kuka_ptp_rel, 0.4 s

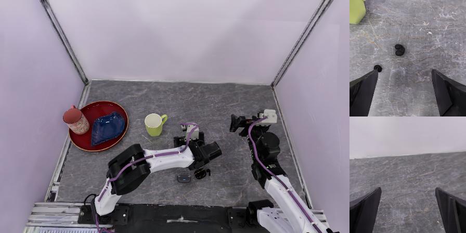R joints 10 53 28 24 8 7, 346 -256 251, 100 6 -2, 6 -99 -13, 84. L joints -64 120 87 -42 -55 -71, 296 -32 80, 80 22 -56, 25 -97 -1, 81. Camera -101 24 939, 54 0 -84, 2 -100 1

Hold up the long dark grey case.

L: PTP_REL {A1 -8.63, A2 -3.57, A3 -4.32, A4 -5.95, A5 -1.89, A6 -7.63}
L: GRIP(83.5)
